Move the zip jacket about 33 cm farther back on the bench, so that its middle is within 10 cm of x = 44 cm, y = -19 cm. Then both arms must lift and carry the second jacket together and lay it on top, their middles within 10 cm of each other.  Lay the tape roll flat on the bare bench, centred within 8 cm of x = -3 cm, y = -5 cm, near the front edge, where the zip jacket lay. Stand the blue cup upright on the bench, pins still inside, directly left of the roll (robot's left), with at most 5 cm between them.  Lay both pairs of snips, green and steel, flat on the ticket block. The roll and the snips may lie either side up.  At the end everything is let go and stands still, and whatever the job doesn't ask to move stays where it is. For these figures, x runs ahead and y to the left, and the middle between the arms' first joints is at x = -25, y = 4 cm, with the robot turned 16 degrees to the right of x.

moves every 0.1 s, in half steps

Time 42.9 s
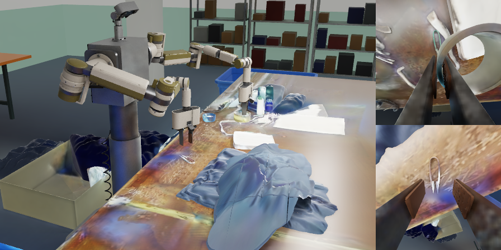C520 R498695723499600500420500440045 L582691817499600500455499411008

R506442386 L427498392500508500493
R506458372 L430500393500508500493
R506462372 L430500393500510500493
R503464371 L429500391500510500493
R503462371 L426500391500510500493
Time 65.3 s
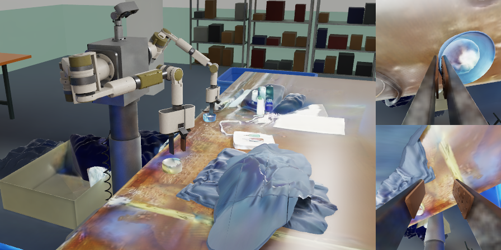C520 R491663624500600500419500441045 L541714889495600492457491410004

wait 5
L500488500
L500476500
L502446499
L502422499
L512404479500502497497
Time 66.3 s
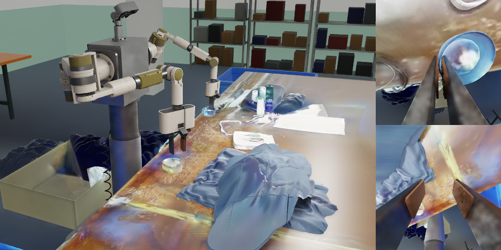C520 R491663624500600500419500441045 L540702888494600492456490411004

L520394459500506497497
L533430418499516498497
L545470386498522497497
L546490370499526498497
L544496371500526500497
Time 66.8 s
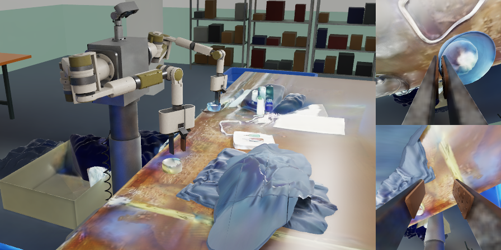C520 R491663624500600500419500441045 L548689867494600493443491418004

L542500371500526500497
L539500370500524500497
L532500368500524500497
L528500366499526498497
L521500366499526498497
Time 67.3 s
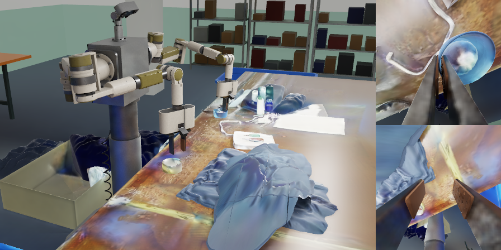C520 R491663624500600500419500441045 L557690830493600495425491434004

L514500366500526500497
L504498366500526500497
L497498363500526500497
L487500365500524500497
L478500367498524501497
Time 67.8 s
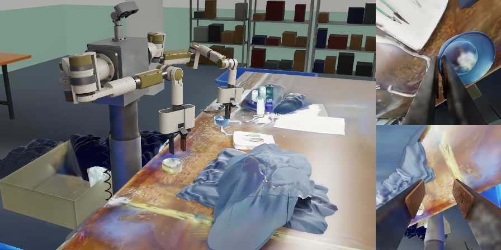C520 R491663624500600500419500441045 L557690799491600496413491451004

L467500369498526501497
L461500371500526500497
L451500373500526500497
L441500378500526500497
L433498383500526500497
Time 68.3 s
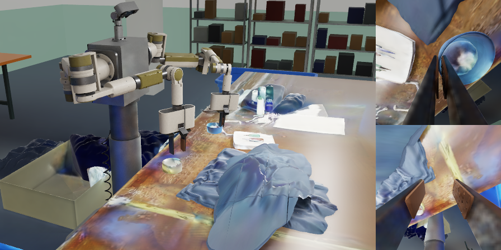C520 R491663624500600500419500441045 L544689763491600498404491474004

L425498386500524500497
L417500392500524500497
L411500396500526500497
L404500404500526500497
L398500410500526500497
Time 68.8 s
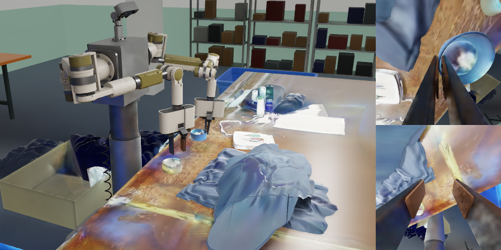C520 R491663624500600500419500441045 L522689737491600501400491496004

L390500426498526501497
L382500439498526501497
L393516465500522500497
L406532485500518500497
L448558495500510500497
